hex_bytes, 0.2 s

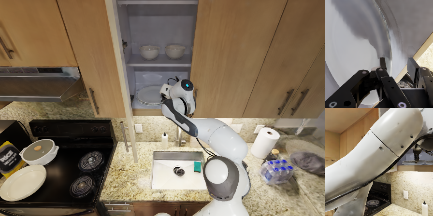R 9 578 878, -33 72 61, 33 70 -64, 38. Camera 1273, 0 57 82, 100 0 0

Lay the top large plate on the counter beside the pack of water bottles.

7F97847C78298027F0918
